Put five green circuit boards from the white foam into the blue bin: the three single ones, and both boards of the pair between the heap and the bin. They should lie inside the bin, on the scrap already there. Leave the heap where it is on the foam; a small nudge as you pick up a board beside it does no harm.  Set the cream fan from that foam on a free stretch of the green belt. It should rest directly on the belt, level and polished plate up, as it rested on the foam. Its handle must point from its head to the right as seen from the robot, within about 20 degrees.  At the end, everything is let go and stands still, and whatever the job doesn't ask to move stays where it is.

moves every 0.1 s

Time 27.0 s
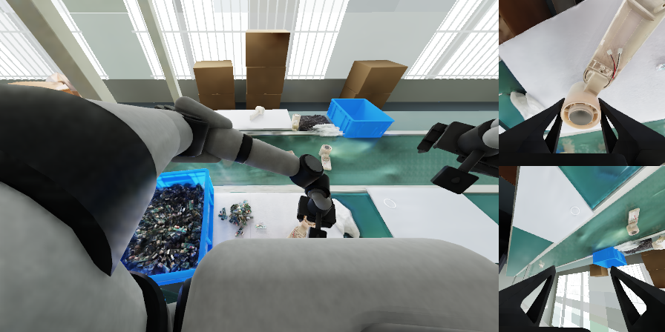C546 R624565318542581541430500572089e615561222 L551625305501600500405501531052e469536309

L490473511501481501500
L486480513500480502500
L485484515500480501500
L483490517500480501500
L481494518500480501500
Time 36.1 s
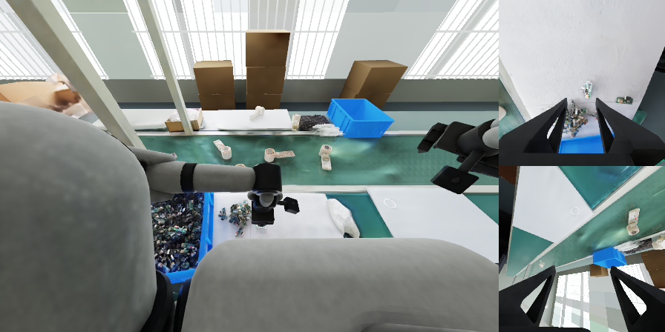C546 R624565318542581541430500572089e615561222 L511628309501600500496500400046e440552297

L500502496e503492503
L500499498
L501498501
L501498499
L501498499
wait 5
L500501499500501500500
L499503499
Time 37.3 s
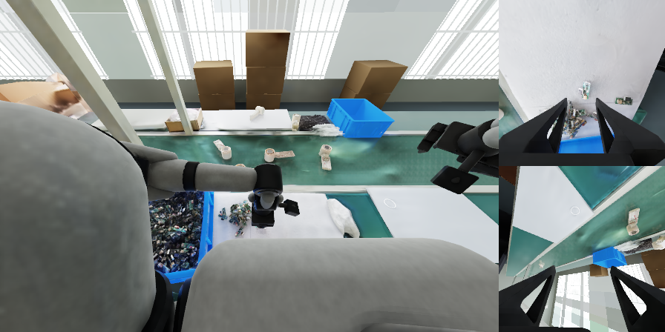C546 R624565318542581541430500572089e615561222 L511629308500600500495500400046e441551298

L499504498500502500500
L499505497e502488503
L499505498499502500500e503487503
L499503502
L500503501501502500500
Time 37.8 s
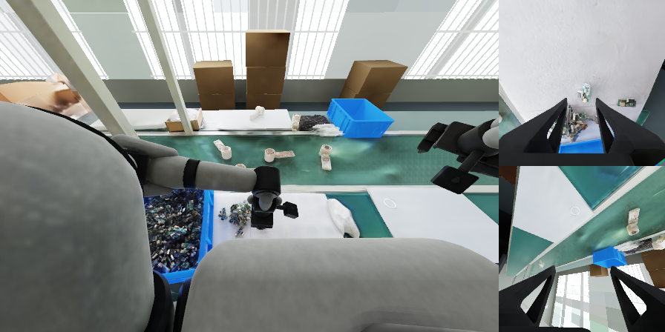C546 R624565318542581541430500572089e615561222 L511632308500600500492500400046e442548299

L499505497
L500505497499502500500e504490503
L500504498e504488503
L499502501
L501503502
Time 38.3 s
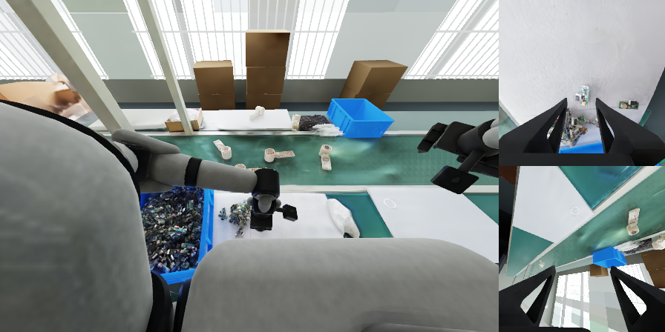C546 R624565318542581541430500572089e615561222 L511634308500600499490499400046e443546300

L500505499
L500505499
L501505498e503495502
L501504499e503494502
L500501500
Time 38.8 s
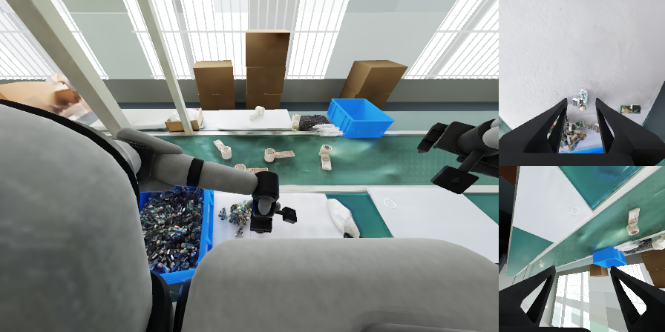C546 R624565318542581541430500572089e615561222 L511636307500600498490498401046e444546300

L500501501
L500502501
L500502500
L500503500
L500500500
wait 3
L500500500500500500495
L500500500500500500495
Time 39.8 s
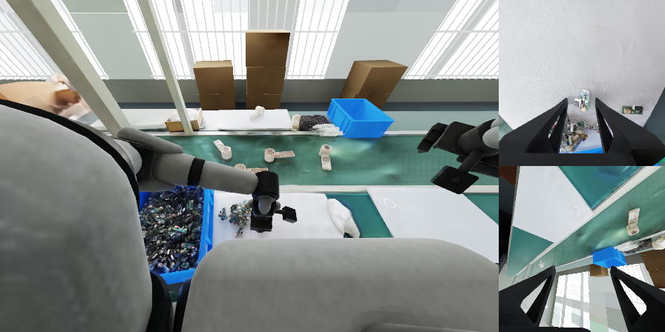C546 R624565318542581541430500572089e615561222 L511637308499600499490498400043e445545301

L500500499500500500492
L500500498500500500492
L500500498499500500492
L500500497499500500492
L500499498499500500492
